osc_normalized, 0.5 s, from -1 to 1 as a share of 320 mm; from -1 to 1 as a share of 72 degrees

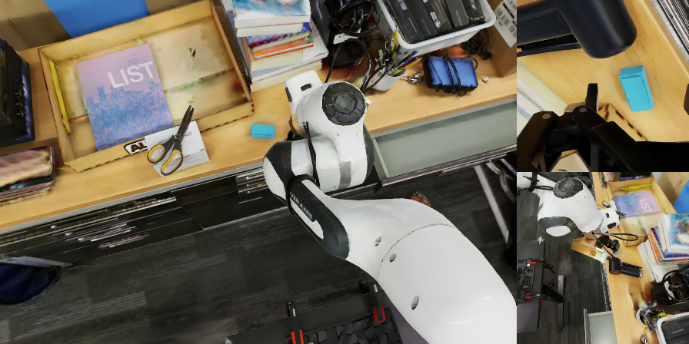R 623 44 469, 32 6 -94, -78 58 -23, 70. Camera 268 210 1340, 29 -6 -95, -23 -97 0

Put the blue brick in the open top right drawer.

[0.083, 0.139, -0.153, -0.100, 0.031, 0.141, -0.59]
